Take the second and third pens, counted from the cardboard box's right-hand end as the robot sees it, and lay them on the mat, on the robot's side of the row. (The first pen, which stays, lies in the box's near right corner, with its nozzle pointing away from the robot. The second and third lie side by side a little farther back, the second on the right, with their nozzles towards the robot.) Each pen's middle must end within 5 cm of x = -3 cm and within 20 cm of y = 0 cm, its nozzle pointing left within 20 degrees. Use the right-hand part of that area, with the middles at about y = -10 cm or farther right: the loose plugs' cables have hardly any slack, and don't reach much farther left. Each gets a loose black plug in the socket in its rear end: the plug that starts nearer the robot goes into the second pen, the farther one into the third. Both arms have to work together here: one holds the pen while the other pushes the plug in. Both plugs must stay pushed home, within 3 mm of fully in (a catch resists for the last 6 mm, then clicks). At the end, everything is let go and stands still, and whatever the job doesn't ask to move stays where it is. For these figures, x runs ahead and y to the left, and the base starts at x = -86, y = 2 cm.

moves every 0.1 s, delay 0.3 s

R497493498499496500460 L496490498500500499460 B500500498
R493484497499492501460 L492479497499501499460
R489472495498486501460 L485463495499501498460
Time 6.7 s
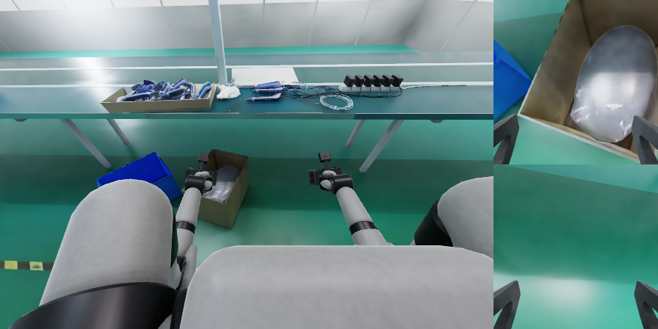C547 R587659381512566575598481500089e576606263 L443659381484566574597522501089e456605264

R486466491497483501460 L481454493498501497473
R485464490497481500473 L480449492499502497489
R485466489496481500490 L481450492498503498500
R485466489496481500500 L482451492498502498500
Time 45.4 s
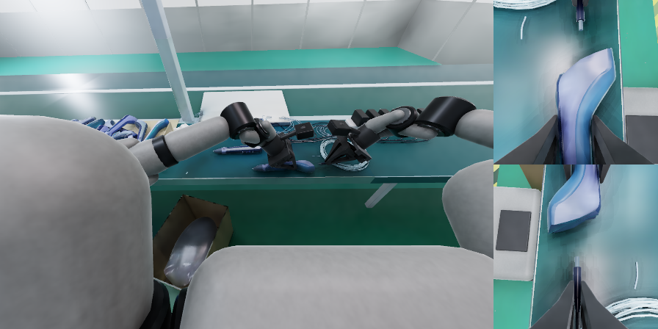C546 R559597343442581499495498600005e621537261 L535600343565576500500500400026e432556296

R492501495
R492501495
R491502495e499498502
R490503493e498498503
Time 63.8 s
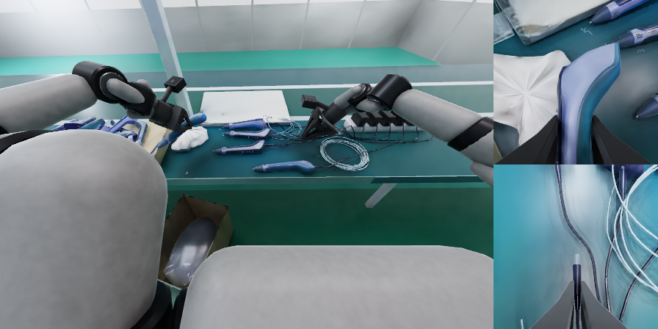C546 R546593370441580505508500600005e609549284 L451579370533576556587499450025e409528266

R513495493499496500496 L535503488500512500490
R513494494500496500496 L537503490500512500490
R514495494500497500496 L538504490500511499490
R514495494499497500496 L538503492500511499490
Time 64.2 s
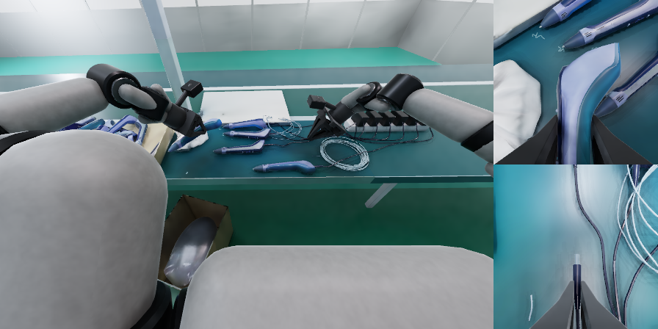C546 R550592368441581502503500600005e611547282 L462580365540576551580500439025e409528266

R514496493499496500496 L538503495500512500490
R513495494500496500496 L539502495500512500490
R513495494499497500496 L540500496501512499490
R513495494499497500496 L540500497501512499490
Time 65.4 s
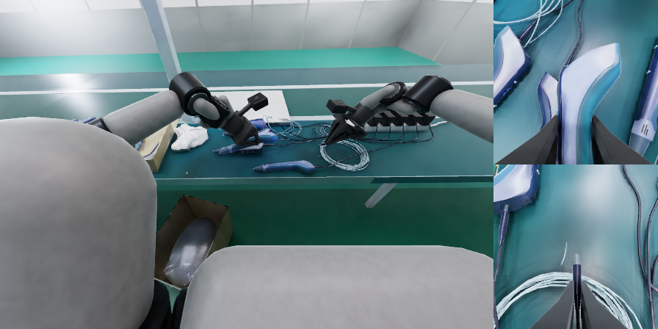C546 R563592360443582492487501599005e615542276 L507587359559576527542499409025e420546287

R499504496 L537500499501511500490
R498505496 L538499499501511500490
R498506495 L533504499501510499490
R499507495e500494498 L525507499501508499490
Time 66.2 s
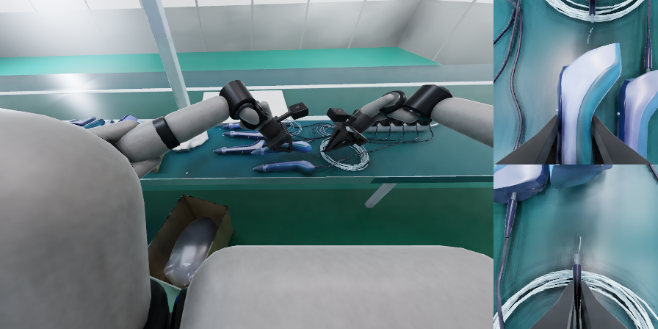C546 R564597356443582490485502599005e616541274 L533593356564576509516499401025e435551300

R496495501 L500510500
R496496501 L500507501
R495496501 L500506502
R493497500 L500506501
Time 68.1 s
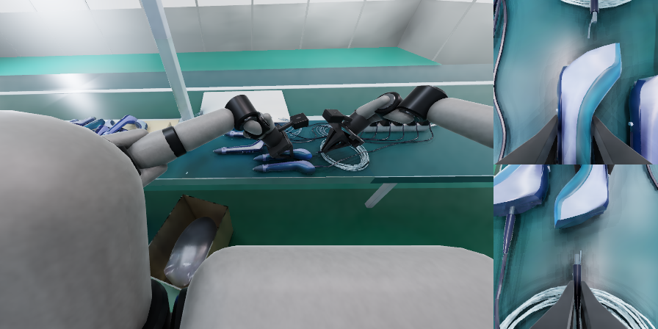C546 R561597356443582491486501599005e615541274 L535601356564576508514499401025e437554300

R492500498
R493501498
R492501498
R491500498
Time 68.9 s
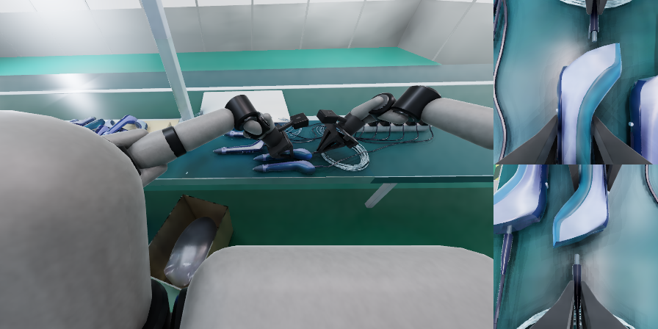C546 R557597356443582492487501599005e615541275 L535601356564576509514499401025e437554300

R491499498
R490498498
R488498498
R486499497
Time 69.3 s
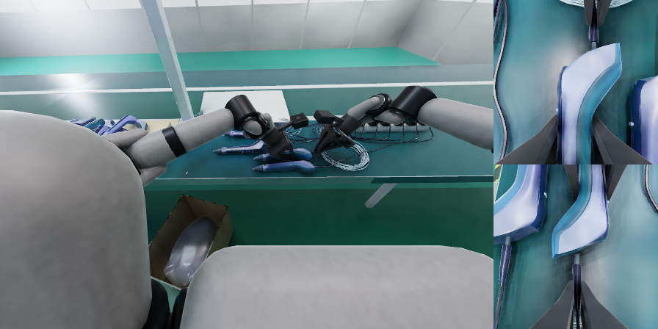C546 R554597356443582492488501599005e615541275 L535601357564576509514499401025e437554300

R487499497
R486498497501497501496
R487497497501497501496
R487497497500497502496
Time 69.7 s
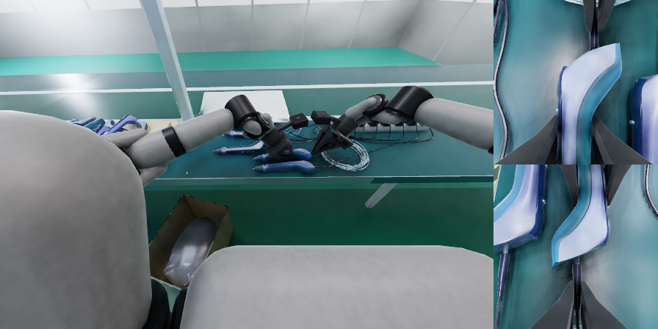C546 R553597356444582492489501599005e615541276 L534601357564576509514499401025e437554300

R487497497500497502496
R487497497500496502496
R487497497501496503496
R488497497501497503496 L502499499
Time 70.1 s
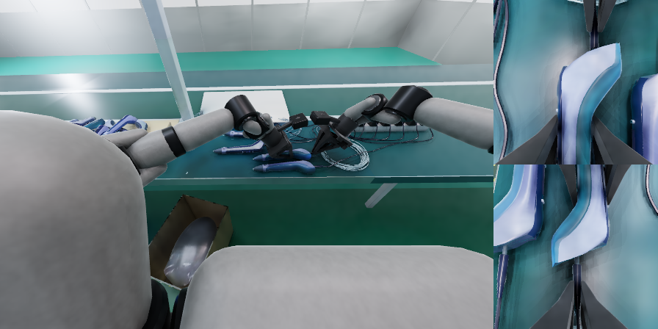C546 R553597356445583493489502599005e614541276 L534601357564576509515499401025e437554300

R488497496500496503496 L502499499
R488496497500496503496 L502499499
R494497498500497503514 L502500500500500500514
R500497499500497503507 L501501501500500500510
R500497498500497502500 L502500500500500499508
R503500499 L499502501
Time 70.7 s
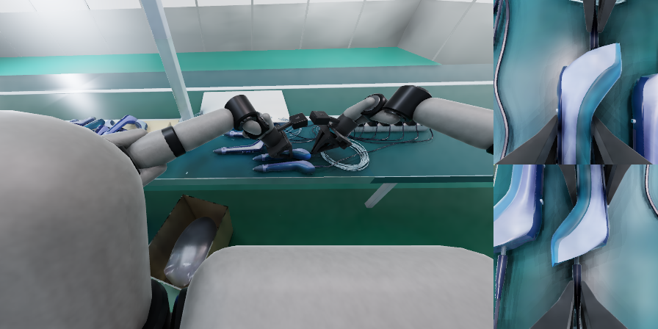C546 R552597356445583493489501599006e614541276 L534601357564577509515499401025e437554300

R502496498 L498496501
R502491498 L498488501
R503482498 L498478501
R505475499 L497469502
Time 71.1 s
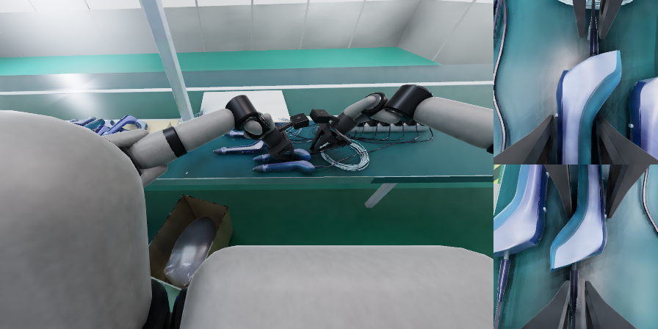C546 R551596356443582492486500599011e614541276 L535601356564576509514499401033e437554300

R507473498 L491468499
R508475495 L486472494
R510478492 L480475493
R512478490 L477476492
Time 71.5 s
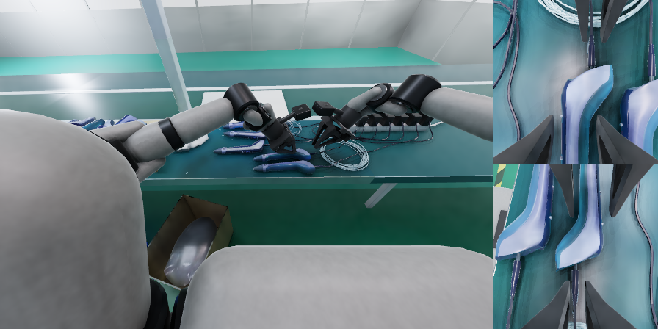C546 R551589356442581492485500599011e615538275 L535592356565576509515500401033e436551300

R513478489 L474477490
R513477489 L474477490
R508486493 L483486494
R504495497 L493495498
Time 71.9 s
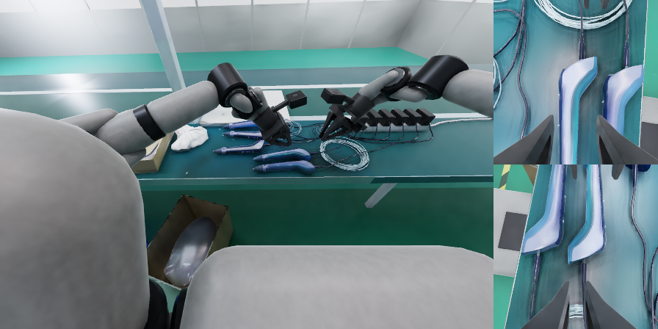C546 R554580353442581492486500599011e616532272 L528582353565575509514500401033e430545297

R501500497 L499499498
R501501497 L500499498
R501501497 L500499498
R501501497 L500500498
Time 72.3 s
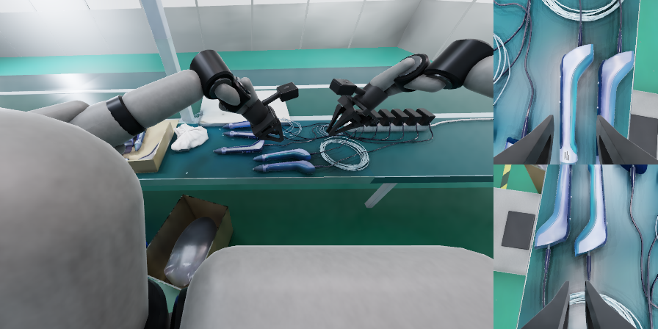C546 R556575351443582493487500599011e617528269 L522578352564576510515500401033e426541294

R502501498
hold
hold
hold
hold
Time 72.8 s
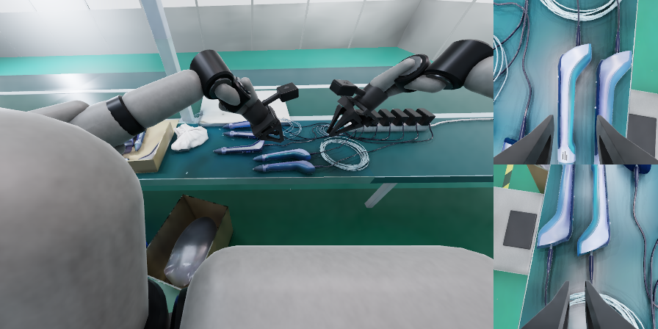C546 R557575351443582492486500599011e617528269 L522578352564576509515499401033e426541294

hold
hold
hold
hold
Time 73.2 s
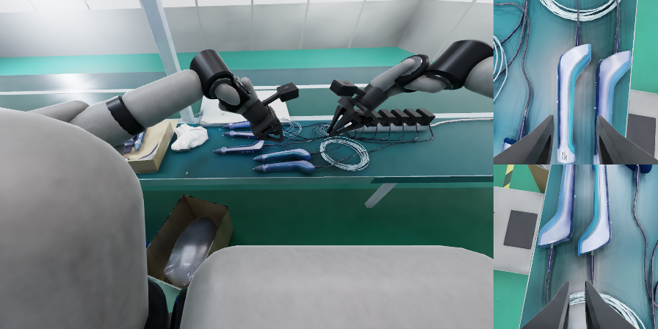C546 R557575351443582491486500599011e617528269 L522578352564576509515499401033e426541294

hold
hold
hold
hold
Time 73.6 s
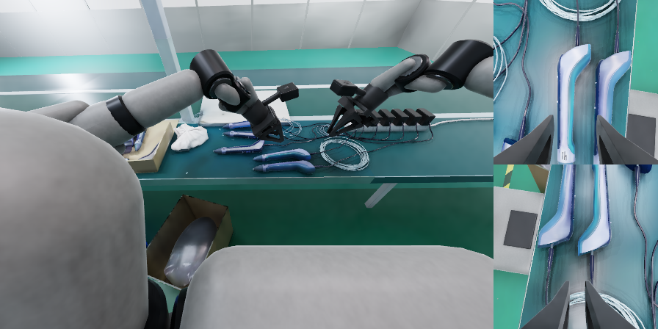C546 R557575351443582491485500599011e617528269 L522578352564576509515499401033e426541294

hold
hold
hold
hold
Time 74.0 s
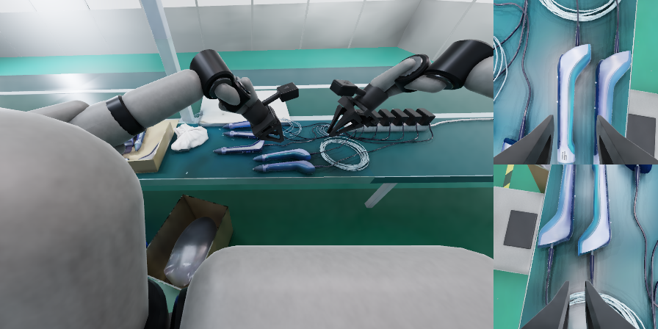C546 R557575351443582491485500599011e617528269 L522578352564576509515499401033e426541294

done
